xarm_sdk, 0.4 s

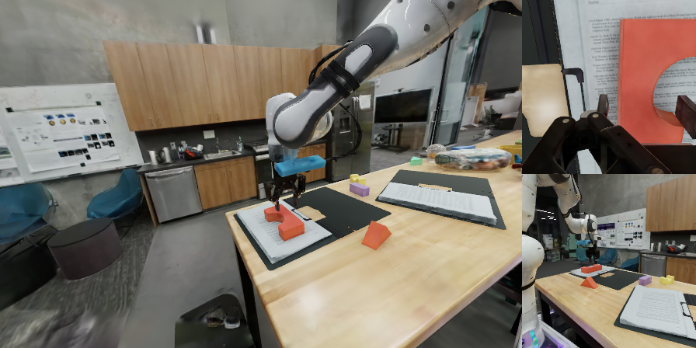R 564 150 81, 0 -1 -100, 22 98 -1, 63. Camera 152 499 369, 81 -51 -30, -56 -82 -10
arm.set_servo_cartesian([563.9, 150.0, 80.7, -179.5, -0.1, 167.4])
arm.set_gripper_position(633)

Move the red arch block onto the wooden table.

arm.set_servo_cartesian([564.4, 150.4, 52.4, -180.0, 0.0, 168.0])
arm.set_gripper_position(637)
